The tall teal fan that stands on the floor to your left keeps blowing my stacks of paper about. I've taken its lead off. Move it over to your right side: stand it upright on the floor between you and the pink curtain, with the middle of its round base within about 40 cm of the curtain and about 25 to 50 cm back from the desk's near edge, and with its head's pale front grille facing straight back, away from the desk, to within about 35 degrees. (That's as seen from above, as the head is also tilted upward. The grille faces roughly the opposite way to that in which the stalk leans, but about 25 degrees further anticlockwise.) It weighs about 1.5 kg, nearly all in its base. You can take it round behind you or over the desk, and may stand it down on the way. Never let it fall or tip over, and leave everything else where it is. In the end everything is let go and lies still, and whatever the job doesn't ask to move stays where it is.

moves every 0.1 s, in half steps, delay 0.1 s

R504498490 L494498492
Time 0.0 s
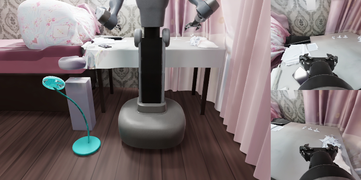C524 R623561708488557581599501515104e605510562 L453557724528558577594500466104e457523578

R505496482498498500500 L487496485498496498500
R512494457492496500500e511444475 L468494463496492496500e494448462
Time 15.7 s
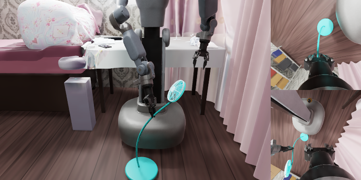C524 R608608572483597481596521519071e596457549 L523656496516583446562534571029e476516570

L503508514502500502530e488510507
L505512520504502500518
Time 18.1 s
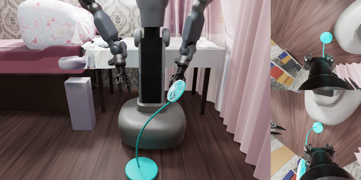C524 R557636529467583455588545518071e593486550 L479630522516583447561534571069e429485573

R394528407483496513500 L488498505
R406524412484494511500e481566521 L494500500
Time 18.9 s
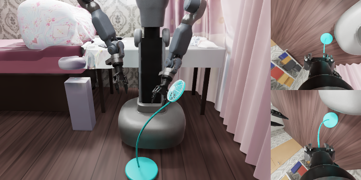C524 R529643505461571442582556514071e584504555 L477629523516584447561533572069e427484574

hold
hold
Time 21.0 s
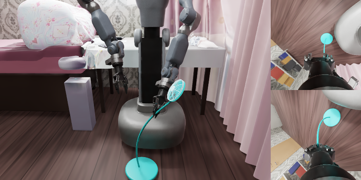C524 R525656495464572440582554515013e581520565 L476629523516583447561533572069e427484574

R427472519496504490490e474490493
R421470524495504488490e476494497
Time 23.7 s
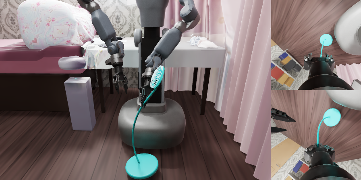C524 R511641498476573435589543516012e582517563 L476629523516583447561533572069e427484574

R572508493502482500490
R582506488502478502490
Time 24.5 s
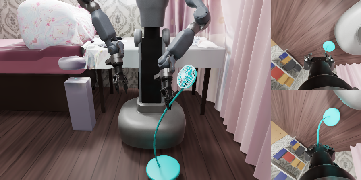C524 R550642493501573431578543546012e604522570 L476629523516583447561533572069e427484574

R611506521502470504490
R609508527502470502490
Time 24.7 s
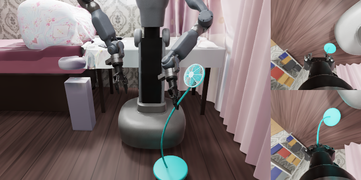C524 R562642493508572431572543554012e612527578 L476629523516583447561533572069e427484574

R606504531502472502490e550544590
R604506539502470504490
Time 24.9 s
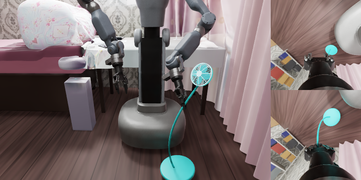C524 R573642495515572433566543561012e617531585 L476629523516583447561533572069e427484574

R602506545502470502490
R596504550502472502490
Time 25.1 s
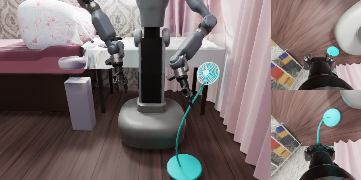C524 R585642499523573435559543569012e621534594 L476629523516583447561533572069e427484574

R595502554500472502490
R597500558500472502490e515532599
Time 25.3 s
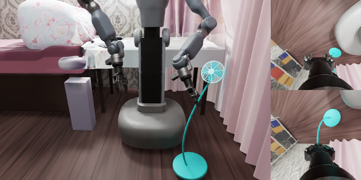C524 R595642504529573438551543574012e624538603 L476629523516583447561533572069e427484574

R589502566500472502490
R587500570500472502490
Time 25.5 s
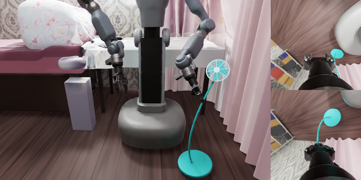C524 R605642509536573441543543579012e625541612 L476629523516583447561533572069e427484574

R581500574500472502490
R579498574500472502490
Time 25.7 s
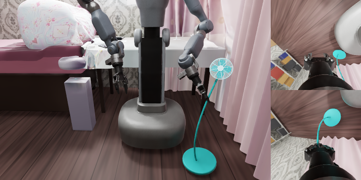C524 R615643517542573445534543584012e625543621 L476629523516583447561533572069e427484574

R576498579500472502490
R574496581500472500490e472516591
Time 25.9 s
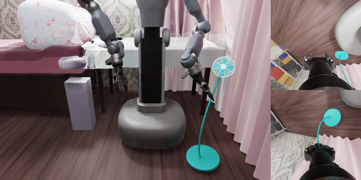C524 R623643525547573450524543587012e623545630 L476629523516583447561533572069e427484574

R563496575500476500490e470512583
R555496570500478500490
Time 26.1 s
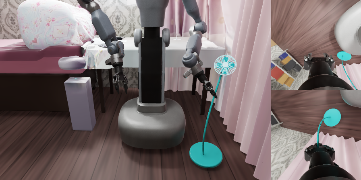C524 R631643533552573456515543589012e621546638 L476629523516583447561533572069e427484574

R545496558500482500490
R536498548498486500490
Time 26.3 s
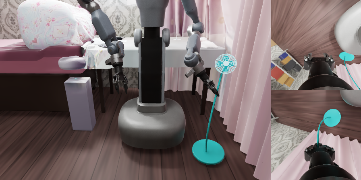C524 R636643540556573461508542590012e618547644 L476629523516583447561533572069e427484574

R528502537498490500490e470506541
R521506529498492500490e465508534
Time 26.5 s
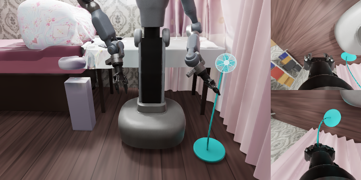C524 R640644546557573464503542591012e616548648 L476629523516583447561533572069e427484574

R517514521
R515518517498498500490
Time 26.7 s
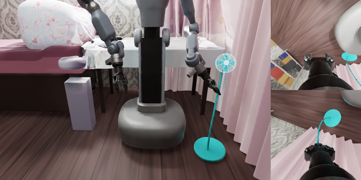C524 R641645548558573465499543590012e612549651 L476629523516583447561533572069e427484574

R515520525496500500490e467504532
R515520531492502502490e462502544
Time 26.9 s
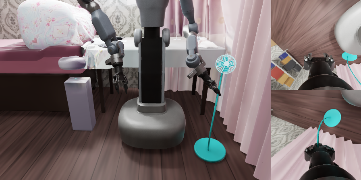C524 R643648550558573465498544590012e610549653 L476629523516583447561533572069e427484574

R522518547490502504490
R523524561490502506490
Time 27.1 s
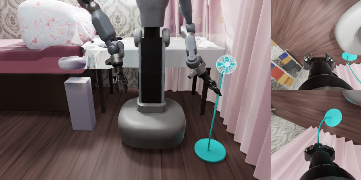C524 R646649553558572462498548588013e606549657 L476629523516583447561533572069e427484574

R517526563490502508490
R515526559490502508490
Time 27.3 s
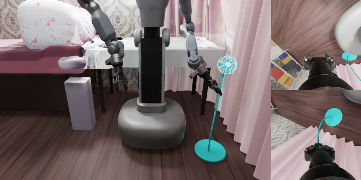C524 R649651558557571459497552585013e606547663 L476629523516583447561533572069e427484574

R508522546494502506490
R502518534496502506490
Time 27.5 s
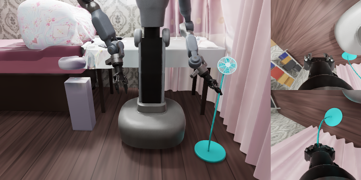C524 R651653563556570456496555583013e605546667 L476629523516583447561533572069e427484574

R495510516498502504540
R488506509500504504540e518492505
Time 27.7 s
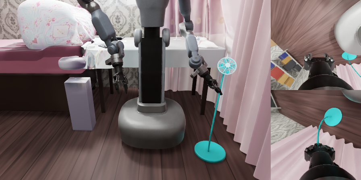C524 R652654566556570455495556583015e605545669 L476629523516583447561533572069e427484574

R486504503502504504540e518494503
R488506509502502502532
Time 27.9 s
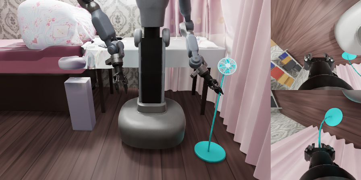C524 R652653565555570454496557582044e606545669 L476629523516583447561533572069e427484574

R487510513504502502520
R487512513504502504510
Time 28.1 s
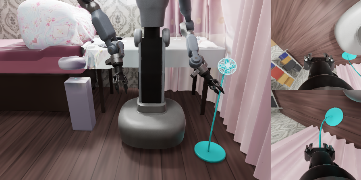C524 R652653565555570454496557582063e607545669 L476629523516583447561533572069e427484574

R492508510
R494504506
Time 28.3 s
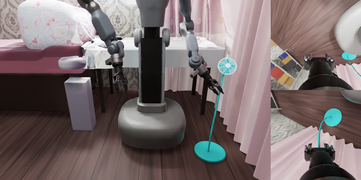C524 R651654566555571455496556583069e607545669 L476629523516583447561533572069e427484574

R496502502
hold
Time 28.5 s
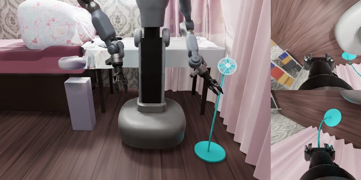C524 R651654566554571455496556583069e607545669 L476629523516583447561533572069e427484574

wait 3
R492492506
R486484511
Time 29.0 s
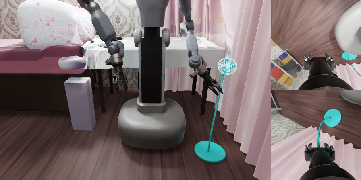C524 R651654567554571455496556583069e607544670 L476629523516583447561533572069e427484574

R469462519
R453444524
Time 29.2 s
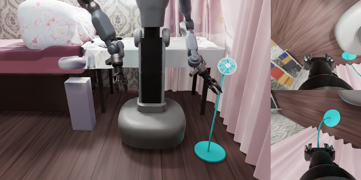C524 R649652568554571455496555583069e607543672 L476629523516583447561533572069e427484574

R443434517
R442430507
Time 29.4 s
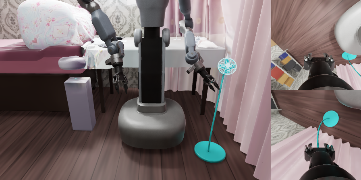C524 R644646572554571456496555583069e607541677 L476629523516583447561533572069e427484574

R458446496
R470468493e471498517
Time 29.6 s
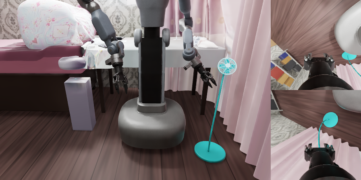C524 R639640572554571455496555583069e606539680 L476629523516583447561533572069e427484574

R490484496e470502511
R498496500
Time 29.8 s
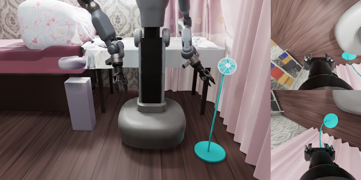C524 R636638571554571455496556583069e604539681 L476629523516583447561533572069e427484574

R508496500
R504498500
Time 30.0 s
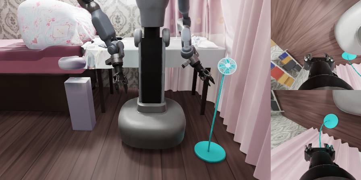C524 R636637572554571455496556583069e603539682 L476629523516583447561533572069e427484574

R504498500
R504498500
hold
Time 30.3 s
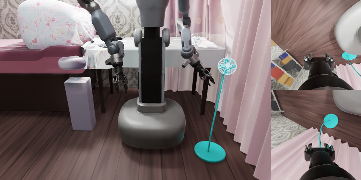C524 R636637572554571455496556583069e603539682 L476629523516583447561533572069e427484574

hold
hold
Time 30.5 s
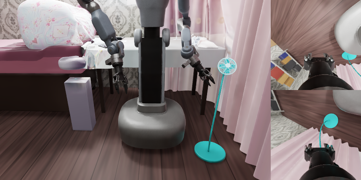C524 R636637572554571455496556583069e603539682 L476629523516583447561533572069e427484574

hold
hold
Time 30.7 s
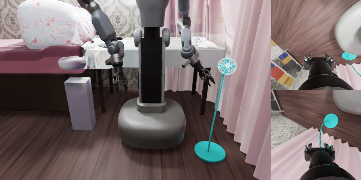C524 R636637572554571455496556583069e603539682 L476629523516583447561533572069e427484574

hold
hold
